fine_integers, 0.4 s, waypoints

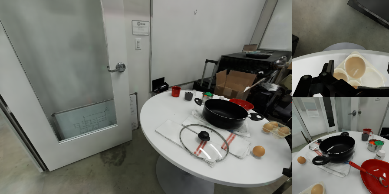R 257 -245 71, 2 1 -100, -46 89 0, 84. Camera 338 711 516, 72 -52 -46, -58 -81 1
25693,-24544,7101,-7373,30354,32,8371

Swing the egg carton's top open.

26359,-25115,4481,-7411,30232,-202,8416
